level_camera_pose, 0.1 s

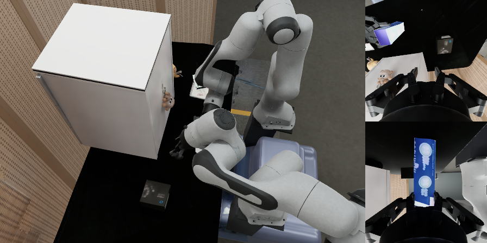R 91 1172 628, -31 20 -93, 95 -3 -32, 46. L -25 982 485, -44 88 17, -36 0 -93, 50. Camera 1317, 0 85 52, 100 0 0
R523793407469520407595497468046 L494746371456588517464500407050

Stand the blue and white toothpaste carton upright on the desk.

R521794406466516407594500466036
